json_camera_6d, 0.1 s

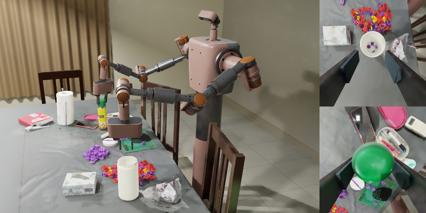R -406 -33 2246, -14 88 45, 67 -25 70, 58. L -151 180 1447, -3 77 64, 100 -2 6, 47. Camera 950, 0 -94 -34
{"right": {"position": [-0.406, -0.033, 2.246], "rotation": [-0.727, -0.400, 0.558, 0.673, -0.252, 0.695], "gripper": 0.058}, "left": {"position": [-0.151, 0.180, 1.447], "rotation": [-0.054, -0.643, 0.764, 0.998, -0.016, 0.058], "gripper": 0.047}}

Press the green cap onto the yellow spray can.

{"right": {"position": [-0.406, -0.023, 2.249], "rotation": [-0.725, -0.393, 0.565, 0.676, -0.249, 0.694], "gripper": 0.017}, "left": {"position": [-0.151, 0.181, 1.447], "rotation": [-0.055, -0.643, 0.764, 0.998, -0.016, 0.058], "gripper": 0.045}}
